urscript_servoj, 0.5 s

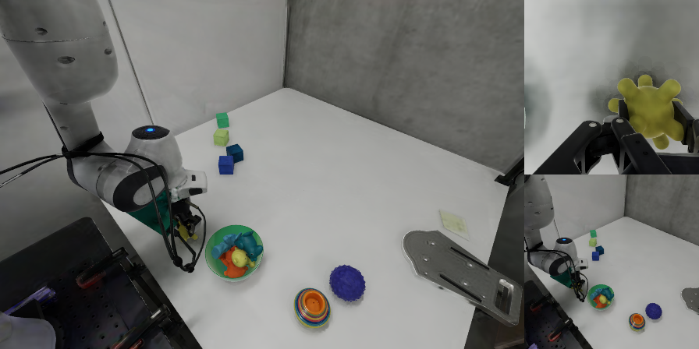R joints 14 34 0 -150 1 183 1, 376 95 43, -1 0 -100, -23 97 1, 44. Camera 243 -339 650, 53 49 -69, 69 -72 1
servoj([0.2493, 0.5925, -0.0056, -2.6117, 0.0098, 3.1909, 0.0246])
rq_move(127)

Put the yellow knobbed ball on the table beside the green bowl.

servoj([0.2611, 0.5956, -0.0112, -2.6143, 0.0190, 3.2104, 0.0418])
rq_move(1)
